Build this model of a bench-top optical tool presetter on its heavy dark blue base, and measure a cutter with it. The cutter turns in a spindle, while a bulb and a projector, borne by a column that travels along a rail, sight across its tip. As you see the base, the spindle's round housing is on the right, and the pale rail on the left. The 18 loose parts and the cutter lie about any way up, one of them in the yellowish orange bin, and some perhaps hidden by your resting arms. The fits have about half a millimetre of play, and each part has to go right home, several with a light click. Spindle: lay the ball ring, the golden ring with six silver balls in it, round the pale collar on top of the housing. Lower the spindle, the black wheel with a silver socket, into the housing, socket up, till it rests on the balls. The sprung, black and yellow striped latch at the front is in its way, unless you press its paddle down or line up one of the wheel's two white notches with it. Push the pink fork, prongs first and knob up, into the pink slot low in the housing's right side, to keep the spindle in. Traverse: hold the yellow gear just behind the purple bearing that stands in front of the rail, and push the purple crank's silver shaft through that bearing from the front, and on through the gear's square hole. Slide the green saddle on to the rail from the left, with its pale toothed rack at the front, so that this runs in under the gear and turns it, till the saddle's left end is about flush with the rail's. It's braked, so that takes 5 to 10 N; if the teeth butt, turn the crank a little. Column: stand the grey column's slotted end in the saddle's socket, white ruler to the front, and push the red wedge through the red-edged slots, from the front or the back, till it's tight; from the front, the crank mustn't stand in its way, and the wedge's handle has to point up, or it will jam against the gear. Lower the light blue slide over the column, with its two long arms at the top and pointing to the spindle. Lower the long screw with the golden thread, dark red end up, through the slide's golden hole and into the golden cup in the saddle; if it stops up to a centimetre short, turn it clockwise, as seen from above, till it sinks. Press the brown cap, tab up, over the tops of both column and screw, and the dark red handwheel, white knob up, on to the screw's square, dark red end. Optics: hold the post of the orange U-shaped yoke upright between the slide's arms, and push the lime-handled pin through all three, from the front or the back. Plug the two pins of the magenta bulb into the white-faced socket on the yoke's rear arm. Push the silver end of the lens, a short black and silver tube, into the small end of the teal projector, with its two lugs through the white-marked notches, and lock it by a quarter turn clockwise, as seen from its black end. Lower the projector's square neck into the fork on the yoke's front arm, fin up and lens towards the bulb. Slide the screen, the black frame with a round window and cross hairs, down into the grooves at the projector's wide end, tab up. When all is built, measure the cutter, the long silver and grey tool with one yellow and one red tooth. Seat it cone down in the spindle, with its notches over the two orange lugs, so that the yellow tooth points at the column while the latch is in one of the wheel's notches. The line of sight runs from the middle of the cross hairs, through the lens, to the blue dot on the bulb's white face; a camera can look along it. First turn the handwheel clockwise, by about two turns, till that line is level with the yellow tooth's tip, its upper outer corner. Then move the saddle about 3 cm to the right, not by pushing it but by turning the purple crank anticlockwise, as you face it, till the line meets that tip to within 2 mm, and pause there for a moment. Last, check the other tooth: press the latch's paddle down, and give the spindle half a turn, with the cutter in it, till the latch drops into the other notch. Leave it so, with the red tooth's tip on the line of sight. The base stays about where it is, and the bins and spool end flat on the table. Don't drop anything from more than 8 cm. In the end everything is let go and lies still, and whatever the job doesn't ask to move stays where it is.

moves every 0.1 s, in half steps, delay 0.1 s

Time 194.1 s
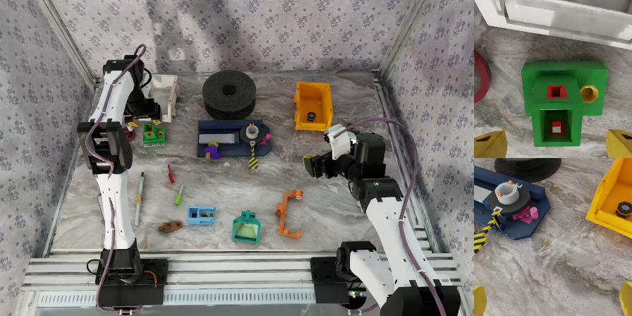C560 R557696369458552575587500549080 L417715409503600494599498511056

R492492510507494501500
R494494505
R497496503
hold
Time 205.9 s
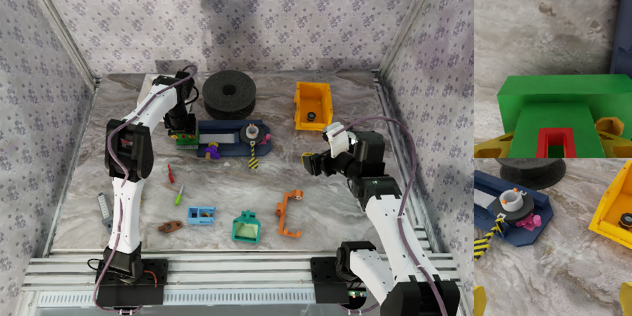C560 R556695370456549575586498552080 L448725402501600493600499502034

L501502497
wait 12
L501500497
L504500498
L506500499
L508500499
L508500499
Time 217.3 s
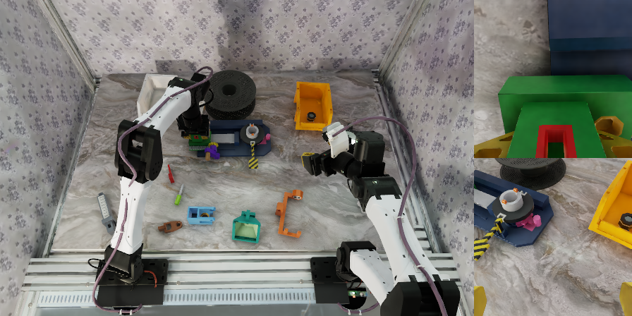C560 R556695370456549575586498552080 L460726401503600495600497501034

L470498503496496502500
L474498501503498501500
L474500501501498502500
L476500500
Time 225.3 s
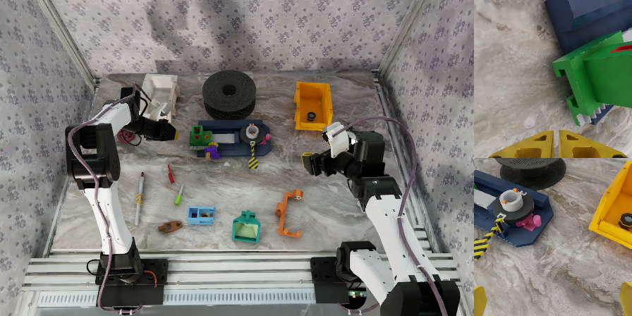C560 R556695370456549575586498552080 L442726400567574508572439466000

L524532509508508479500
L525524511506506480500
L527522507505506482500
L530520508505506482500
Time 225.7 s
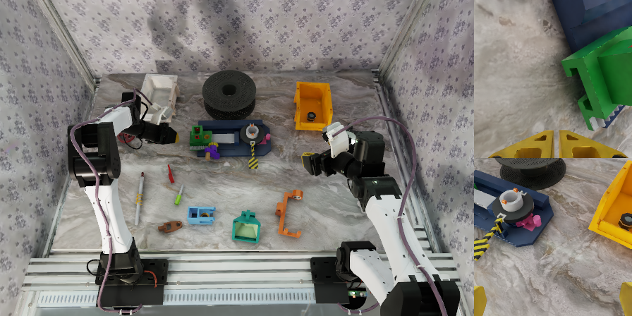C560 R556695370456549575586498552080 L442729401568572508570438464000

L531520506503506483500
L537518505503506483500
L541516503501506484500
L546514503501504484500
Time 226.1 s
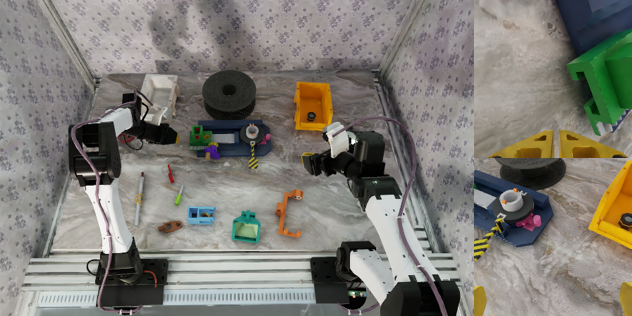C560 R556695370456549575586498552080 L442731401568572509570438463000

L546510503501504484500
L540510501499504483500
L534506502500504485500
L532504503500504485500
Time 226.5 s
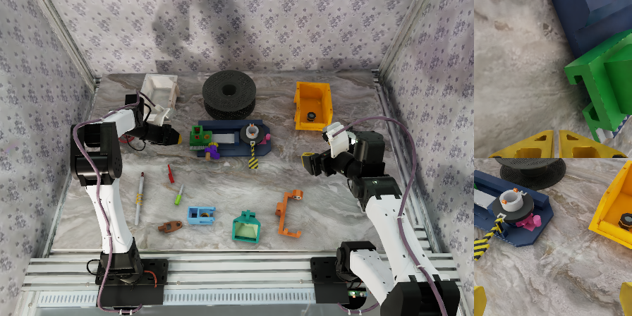C560 R556695370456549575586498552080 L444731401569572509570438463000

L532504503500504485500
L530506504500504485500
L528506503500504485500
L522504499499502487500
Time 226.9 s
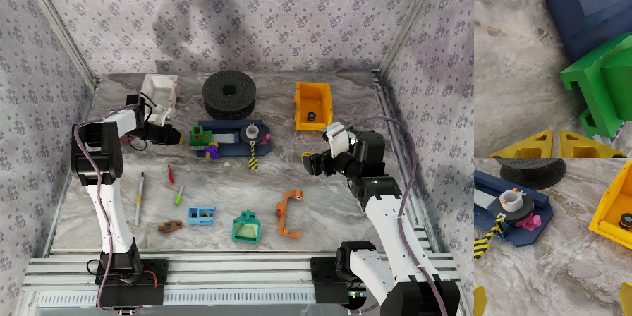C560 R556695370456549575586498552080 L446732402571570508567436462000

L513498500500502491500
L506494499
hold
hold
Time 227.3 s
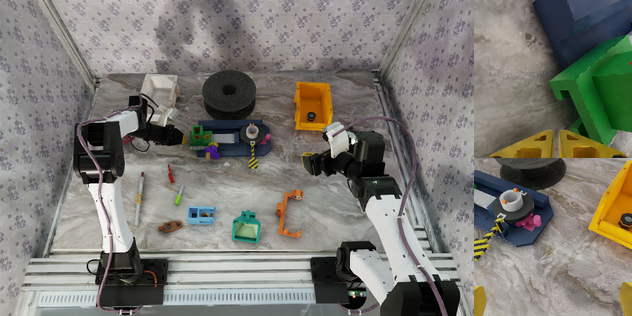C560 R556695370456549575586498552080 L448732402574567508564433462000

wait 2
L502502499
L506502499
L511502499
L513502500497500503500
L513502500
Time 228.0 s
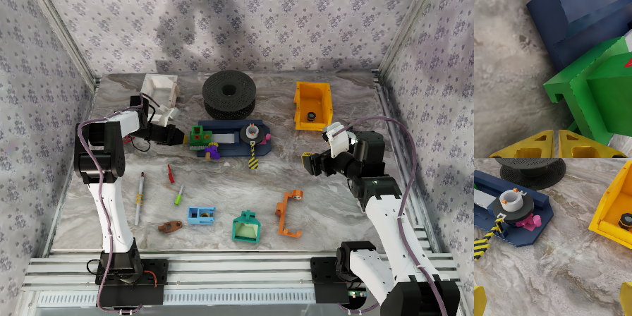C560 R556695370456549575586498552080 L450732402574566507563433461000

L512502501
L508502503
L504502505
L508502503
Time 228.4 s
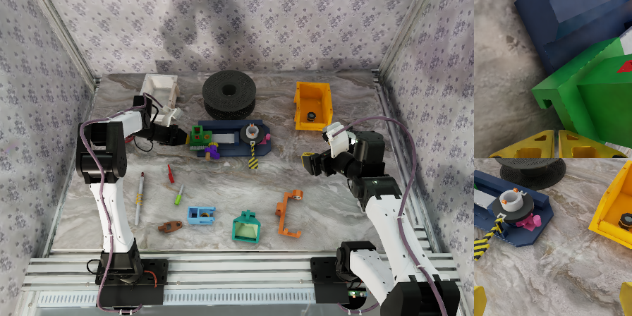C560 R556695370456549575586498552080 L451732402575566507564432463000

L510502502
L513502500
L515500500
L515500500
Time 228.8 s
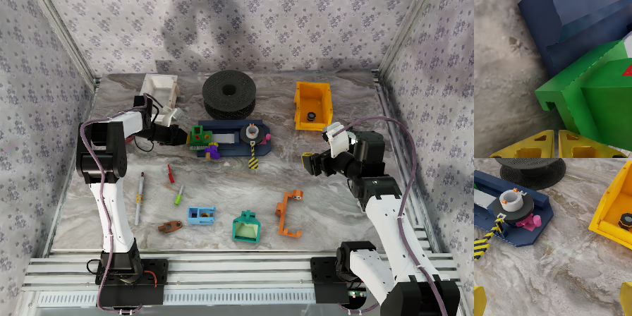C560 R556695370456549575586498552080 L451733402574567507564433463000

L513498499
L511496499
L511496499
L510496498
L508496499
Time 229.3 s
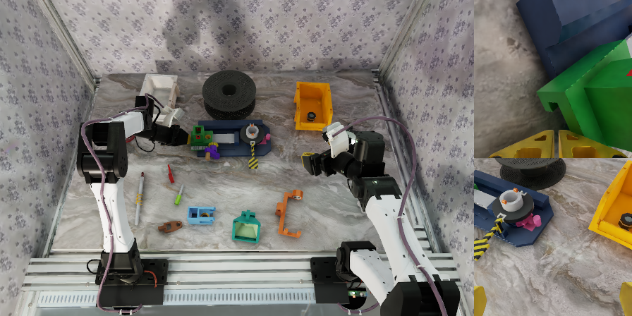C560 R556695370456549575586498552080 L452733402574567507565433463000

L506494499
L503494501
L500492500
L500492500
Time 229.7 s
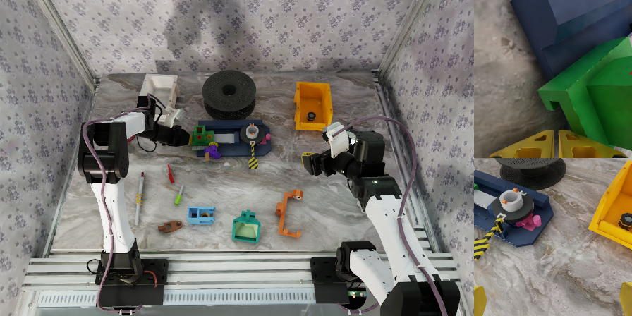C560 R556695370456549575586498552080 L453734402573568507565434463000

L500492500
L500494500
L500494500
L500494500
L499492503
L499492503
L503492503
L507492501
L510494502
L514494502
L516494501
L515494504
L515494504
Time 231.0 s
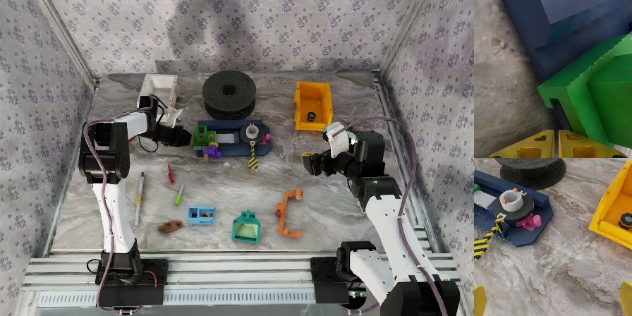C560 R556695370456549575586498552080 L455734401573568506565434463000

L513494505
L513494505
L513494505
L516494506
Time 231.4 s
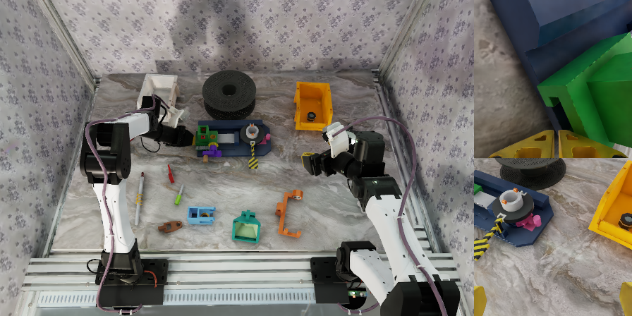C560 R556695370456549575586498552080 L457734401573568506565434464000

L516492506
L511492506
L508492507
L503492507
